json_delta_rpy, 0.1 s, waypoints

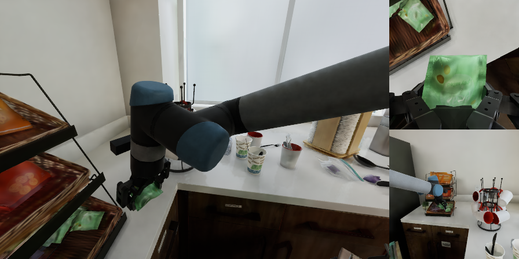R 599 177 152, 23 2 -97, 8 -100 0, 72. Camera 277 341 475, 62 -70 -36, -74 -67 1

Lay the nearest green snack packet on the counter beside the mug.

{"arm": {"position": {"x": 5.4, "y": -122.1, "z": 3.9}, "rotation": {"roll": 0.6, "pitch": 1.7, "yaw": -11.5}}}
